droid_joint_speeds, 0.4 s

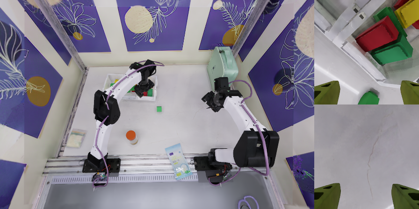R joints -1 78 57 -45 0 45, 317 -314 124, 41 -1 -91, -66 -69 -29, 50. L joints -31 130 123 -73 -6 -73, 423 67 112, 20 0 -98, 67 -73 14, 60. Camera -112 -8 853, 51 0 -86, -2 -100 -1

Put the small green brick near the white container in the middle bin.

[0.00, 0.00, 0.00, 0.00, 0.00, 0.00, 0.46, -0.26, 0.02, -0.13, 0.01, -0.01, 0.44, 0.36]
